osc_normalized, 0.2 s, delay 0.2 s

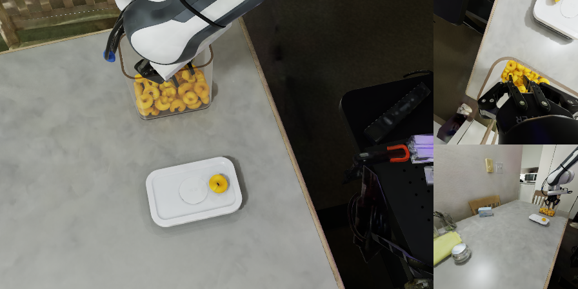R 480 -352 76, -18 4 -98, 90 42 -15, 34. Camera 554 161 819, -12 -43 -90, -96 27 0

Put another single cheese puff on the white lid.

[0.058, -0.017, 0.233, 0.000, 0.000, 0.000, 0.24]
